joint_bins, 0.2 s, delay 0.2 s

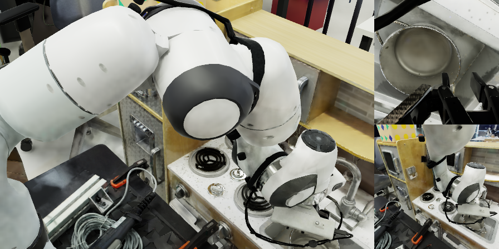R joints -30 58 11 -103 -15 166 -41, 602 -183 108, 12 5 -99, -50 86 -2, 31. Camera -3 -491 958, 48 61 -63, 79 -62 0

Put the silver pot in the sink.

125 121 130 122 128 126 128 96
